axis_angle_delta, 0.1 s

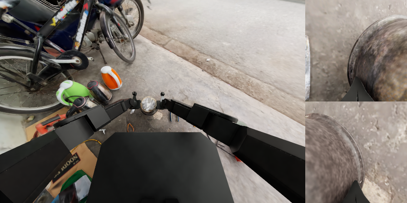R 549 -16 69, 26 39 -88, 10 -92 -38, 0. L 554 142 71, 27 -39 -88, -10 -92 38, 0. Base. Camera 217 24 752, 49 1 -87, 0 -100 -1

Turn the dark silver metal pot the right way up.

right position: 0.8 0.0 1.1; rotation: 0.25 -0.96 0.14 6.9
left position: 0.9 0.0 1.3; rotation: -0.28 -0.94 -0.19 7.1
base: 0.0 0.0 0.0
